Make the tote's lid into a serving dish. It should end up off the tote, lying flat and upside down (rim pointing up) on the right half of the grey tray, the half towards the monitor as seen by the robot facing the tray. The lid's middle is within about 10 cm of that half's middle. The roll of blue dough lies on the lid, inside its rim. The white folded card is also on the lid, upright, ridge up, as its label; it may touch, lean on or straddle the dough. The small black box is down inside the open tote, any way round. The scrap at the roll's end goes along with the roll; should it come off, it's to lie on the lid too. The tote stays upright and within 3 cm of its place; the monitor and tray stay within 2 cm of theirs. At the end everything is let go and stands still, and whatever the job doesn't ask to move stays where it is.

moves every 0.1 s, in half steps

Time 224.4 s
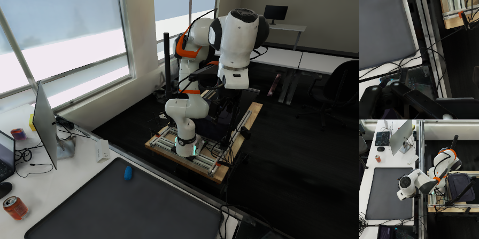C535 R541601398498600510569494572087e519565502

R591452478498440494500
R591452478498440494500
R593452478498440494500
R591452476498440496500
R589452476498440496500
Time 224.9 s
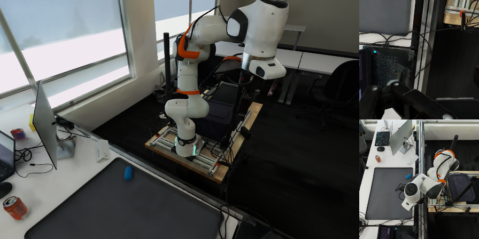C535 R558594394499600505539495592087e518564494

R585452474498440498500
R583454474498440498500
R555464479498456500500
R551466478498460500500
R545468480498462500500
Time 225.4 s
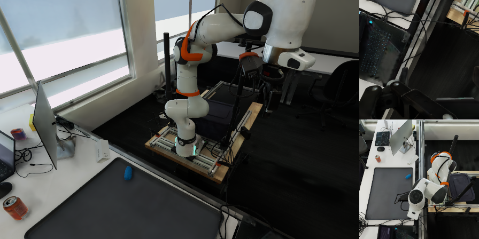C535 R572589391500600503510497599087e519564484

R545466482498462502500
R533472486498472502500
R529476487498476502500
R525478487498478502500
R521480489498478502500
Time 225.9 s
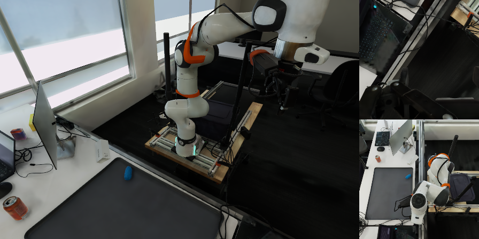C535 R579585389501600501495499600087e521565478

R518480491500480502500
R516482493500482502500
R516482493500484502500
R514484493498484502500
R514484493498484502500
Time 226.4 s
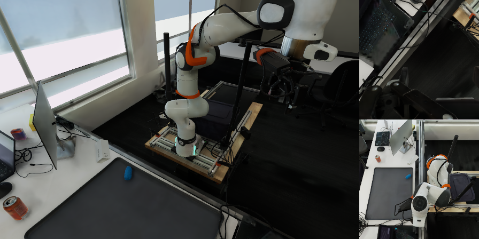C535 R583584388501600501486500599087e522566474

R508486494498488502500
R504488496500492502500
R498490498500494502500
R496490498
R496492498
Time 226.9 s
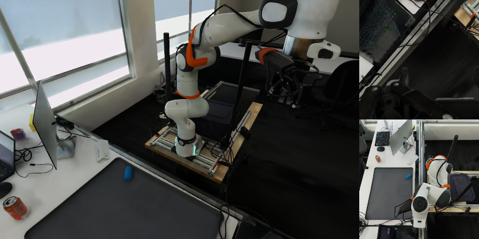C535 R584583387502600500484500599087e522566472

R496492500
R498494500
R498496500
hold
hold
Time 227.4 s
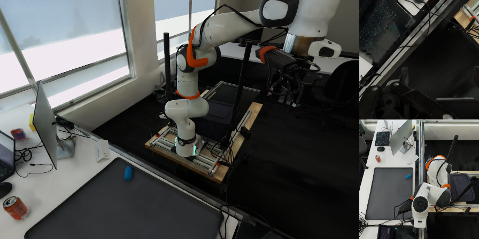C535 R584582387500600500482500598087e523566471

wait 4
R504500504e500500502
R513496517500494500500e502500504
R530490533500486500500e506498510
R549484556498478500500e507498516
R566478579498470500500e511498523
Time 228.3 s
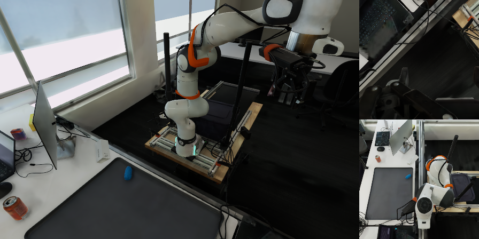C535 R589581392500600500474500597087e523566472

R579474602496462500500e513496531
R586472624496454500500e514496539
R589470646496446502500e516496549
R592470669496440504500e517496555
R591474687496436504500e519496559
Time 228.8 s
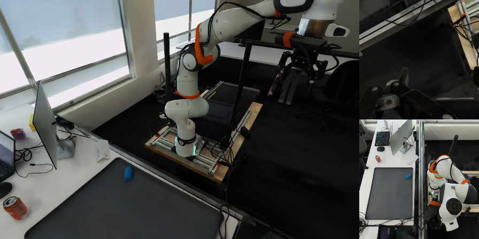C535 R607576418500600499444501583087e527566478

R584480700496432506500e519498565
R576490714496428508500e521500571
R569500728498424510500e520502575
R559510737497422512500e520504577
R546520743497422514500e522506577
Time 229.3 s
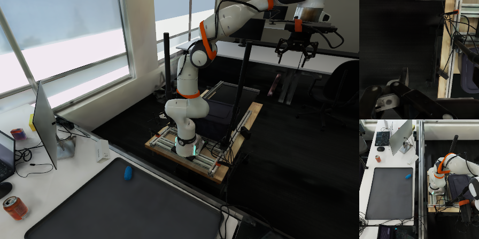C535 R622573461496600494411499546087e531566488

R532530744497422518500e522510577
R518540741499422520500e522512577
R505548734501422522500e522514575
R491556724501424524500e522516575
R480560713501426524500e521518571
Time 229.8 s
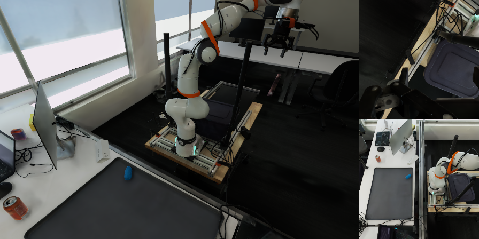C535 R622579509489599489401488496087e533568501

R470564701501428526500e521520569
R463566686503432526500e521522565
R458564668503436526500e521522559
R455562650503442526500e521522555
R454560632505448526500e522522549
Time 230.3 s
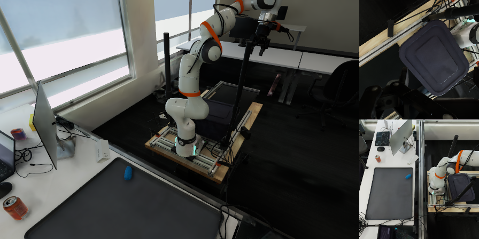C535 R612588543481596481415475454087e534570511

R456554614505454526500e522522543
R461550594505460524500e520520537
R470544577505468520500e521518531
R479538557505476518500e519516527
R490530540503486514500e517514521
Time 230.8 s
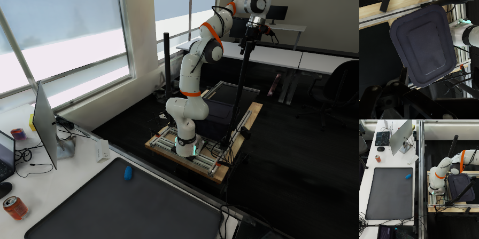C535 R603593559477594477432467435087e535572516

R499524522504494510500e517512515
R507520512504498508500
R510520508504500508500
R510520508504502508500
R510520508504502508500
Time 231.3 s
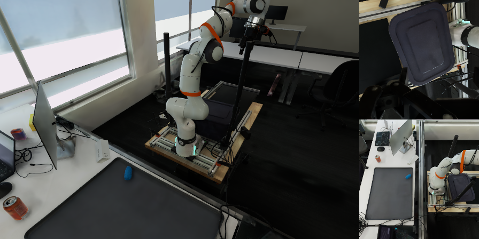C535 R602594561476594477434466433087e535573517

R510520508502502506500
R512518507
R508514506
R506508504
R502500502
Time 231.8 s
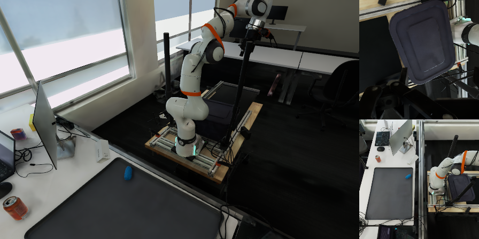C535 R604597562473593477435465433087e537574518

R498496500
R498494500
R498496498
hold
hold
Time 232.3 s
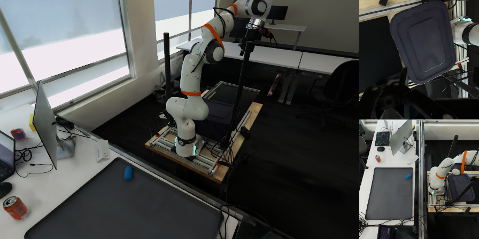C535 R604596562474594477434465433087e537574518

hold
R488528507496498506460
R479554517489494512460
R471580525483492515460
R473576525483492513470
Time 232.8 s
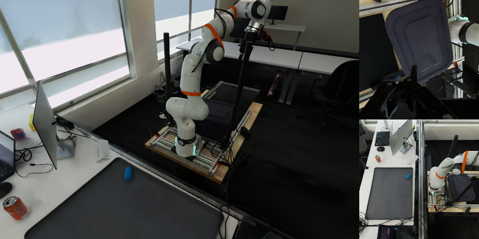C535 R602602564469591473438459433059e537575520

R473582527481492513480
R473584525479492513490
R471588527479490513500
R475572521482492509500
R475576521482490509500
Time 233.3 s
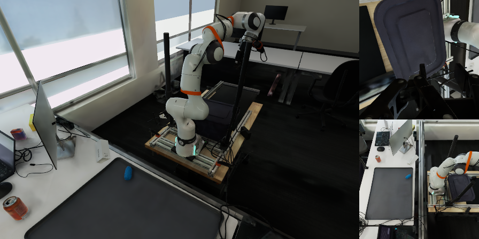C535 R596616569462584462446446436044e537578526

R475578521482490509500
R471586523479488511500
R477572517482490509500
R477576519482490509500
R477580521481488511500
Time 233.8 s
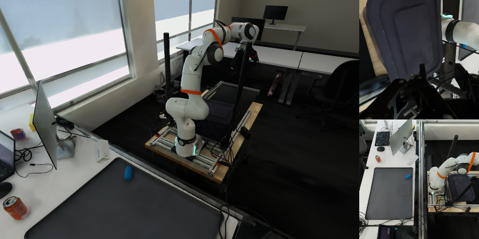C535 R592629573457576452454436439044e538582532

R473586523479488513500
R475570519482490509500
R473574521481490511500e493540554
R469574523481490513500e493546556
R467580526479490515500
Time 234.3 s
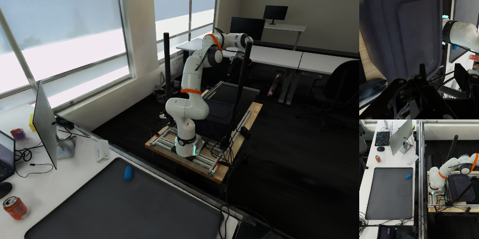C535 R587643577453567442463426444044e539589540

R473566521481490511500
R477570521480490509500
R479570521479490511500
R475578525479490513500
R481564523482492509500
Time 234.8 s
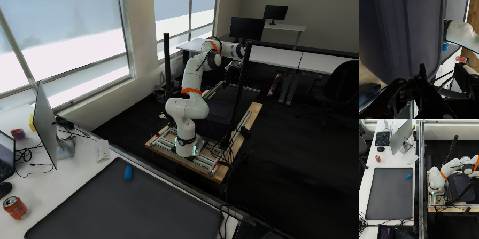C535 R583657581451556433473417451044e540599549

R483570519480492509500e507580552
R487574517479494511500e511590553
R487580515477494511500
R491568514480494509500
R496564508480494507500
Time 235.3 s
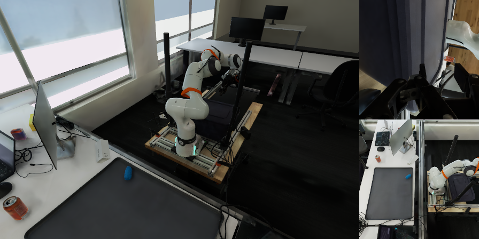C535 R579672583448543426481410461044e542612556

R502554506484496505500
R504544504486496503500
R506536502488498503500
R504530504490498502500
R502524504492498502500
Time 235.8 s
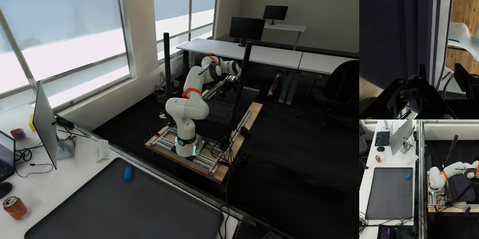C535 R579680582448535422485406468044e545623559

R500520506492498502500
R500518506494498502500e506544508
R500518506494498500500e506542508
R502518504494498500500
R502512502494498498500
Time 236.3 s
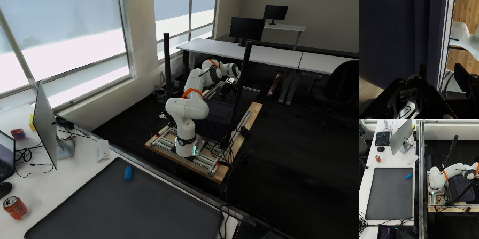C535 R579684582447532422487405471044e547629560

R500506502494498498500
hold
R502496502
R502496502
R502496502
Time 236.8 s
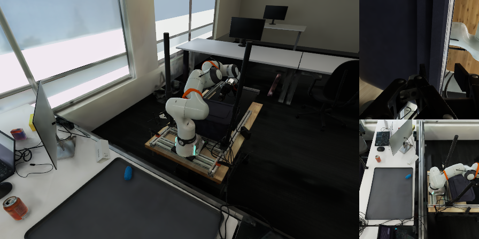C535 R579685582447530421487405472044e547631560

hold
hold
hold
hold
hold
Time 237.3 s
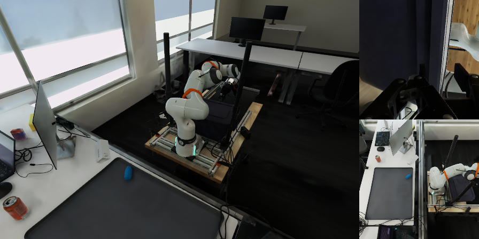C535 R579685583448530420486405473044e548632560

hold
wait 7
R495502488496500504500
R489502477490500506500
R484502467484500507500
R482502461482498509500
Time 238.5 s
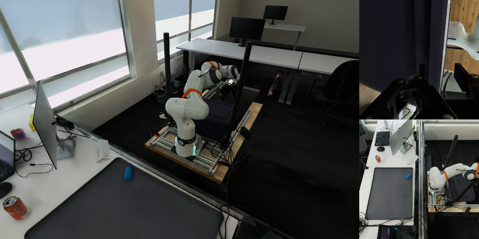C535 R578685581446526420488404477044e547632561

R488500465486496507500
R493498472490496506500
R499494478494496504500
R503492482
R505492484500496502460
